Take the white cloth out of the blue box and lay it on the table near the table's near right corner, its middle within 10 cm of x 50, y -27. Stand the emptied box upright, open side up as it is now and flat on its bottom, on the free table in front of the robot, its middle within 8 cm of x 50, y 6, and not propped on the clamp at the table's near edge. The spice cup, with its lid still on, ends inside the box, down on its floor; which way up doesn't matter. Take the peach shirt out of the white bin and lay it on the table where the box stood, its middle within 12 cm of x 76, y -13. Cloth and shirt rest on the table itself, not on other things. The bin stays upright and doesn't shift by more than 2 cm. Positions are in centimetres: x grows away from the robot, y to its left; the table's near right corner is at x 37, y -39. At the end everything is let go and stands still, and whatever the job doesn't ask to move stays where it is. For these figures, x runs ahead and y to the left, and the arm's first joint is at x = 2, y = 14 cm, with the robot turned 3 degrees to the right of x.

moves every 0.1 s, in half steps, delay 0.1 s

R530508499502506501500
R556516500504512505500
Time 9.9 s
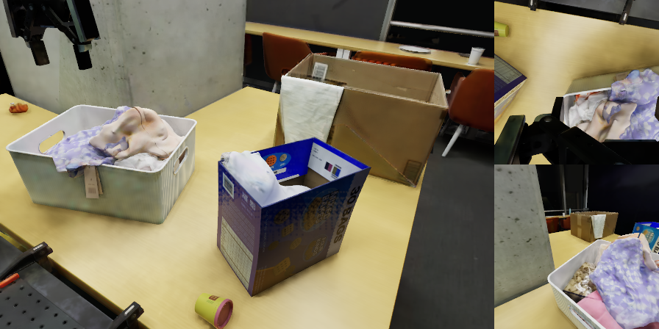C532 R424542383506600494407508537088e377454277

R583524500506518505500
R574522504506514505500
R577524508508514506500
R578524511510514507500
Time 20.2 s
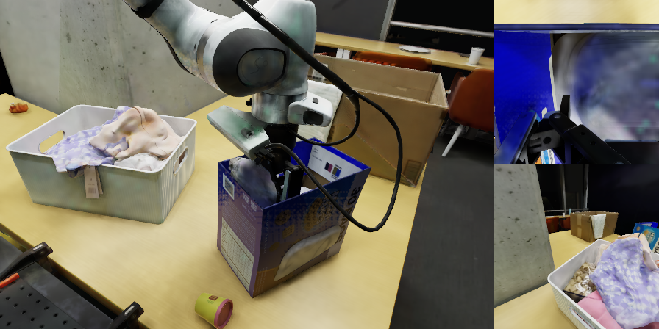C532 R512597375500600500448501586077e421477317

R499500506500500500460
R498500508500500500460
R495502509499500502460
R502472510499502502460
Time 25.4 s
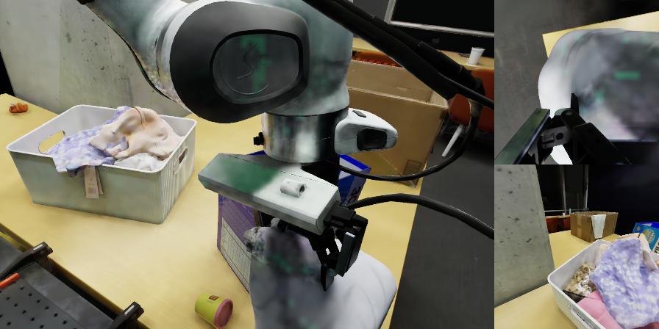C532 R519585320513598487427518565061e412463296

R517542506
R519534507
R519532507
R517530506
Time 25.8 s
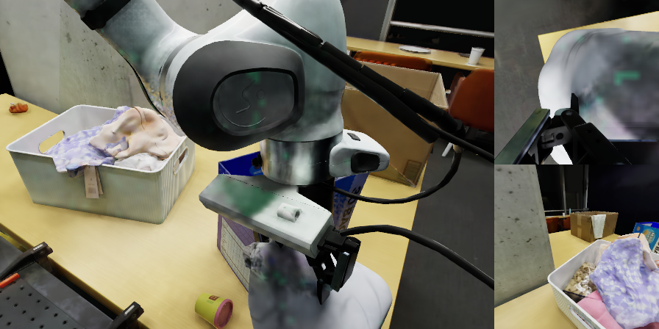C532 R519592320513598487427519565061e415465298

R516530508
R516528508
R516528508
R517526506
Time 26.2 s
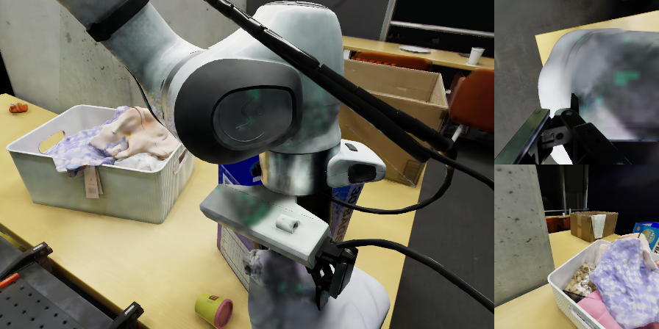C532 R519594320513598487427519565061e416466300

R515520506
R515516506
R515510506
R515508506505498503490
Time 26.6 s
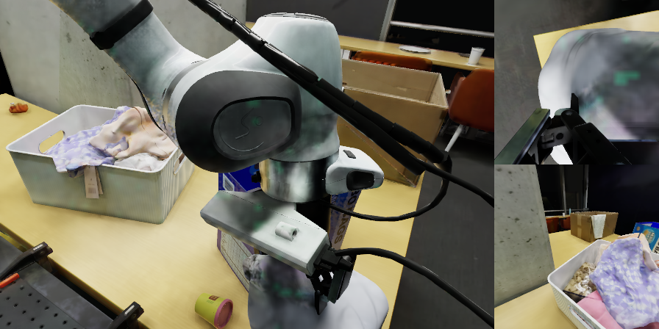C532 R519596320513598487427519565061e417466300

R515508506505498503490
R515508506
R517506506
R515506506
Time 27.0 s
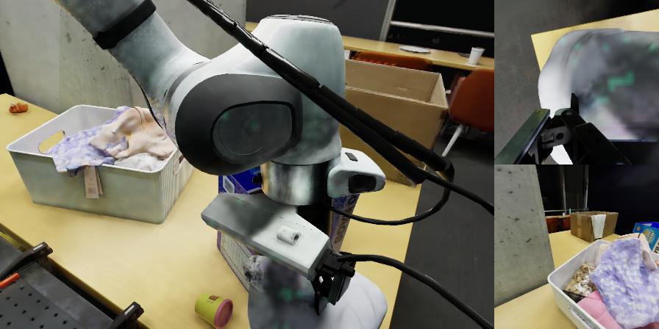C532 R520597320512599489426516565061e417467300

R512504506
R507504504
R504502502
hold
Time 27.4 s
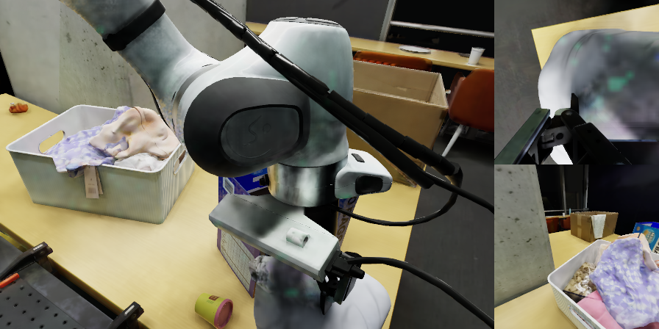C532 R521597321512599489426516565061e419467301

hold
R496502498
R496500498
R496500498
R496500498
R496500498
R496500498
R496500498
R496500498
R496500498
R496500498
R496500498
R496500498
R496500498500500500527
R496500498500500500527
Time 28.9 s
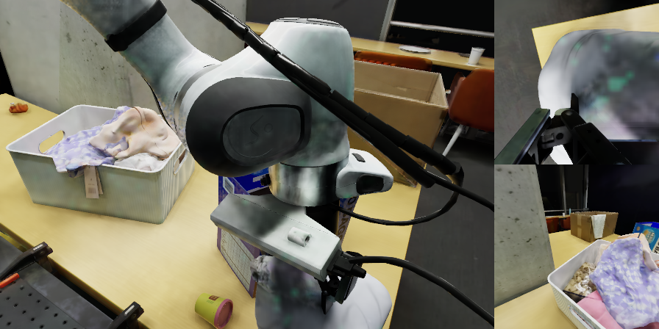C532 R522597321512599489426516565061e419468301

R496500498500500500527
R500500500501500498520
R502496501501500498510
R502496501
